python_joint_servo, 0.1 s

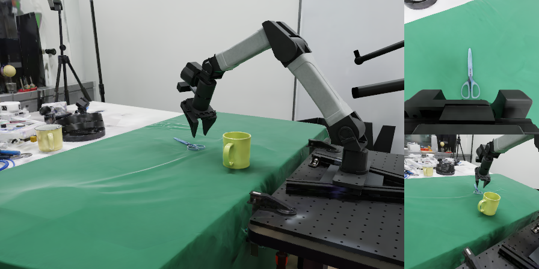R joints -6 131 104 -35 12 18, 511 -75 62, 44 -26 -86, -46 -89 3, 42. Camera -94 948 383, 49 -83 -26, -86 -50 0
arm.servo_j([-0.104, 2.278, 1.809, -0.607, 0.210, 0.316])
arm.gripper.move(0.042)

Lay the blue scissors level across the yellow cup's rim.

arm.servo_j([-0.114, 2.297, 1.846, -0.600, 0.171, 0.282])
arm.gripper.move(0.043)
